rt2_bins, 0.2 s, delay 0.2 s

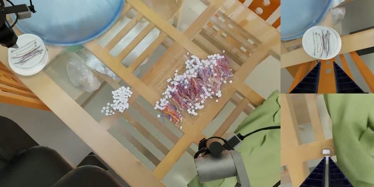R 375 -203 23, 28 -6 -96, -20 -98 0, 8. L 183 581 175, 0 0 -100, -25 -97 0, 32. Camera 200 -2 996, 17 15 -97, 67 -74 0

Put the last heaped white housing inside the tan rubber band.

0 129 128 127 128 128 128 255 128 128 128 128 128 128 176
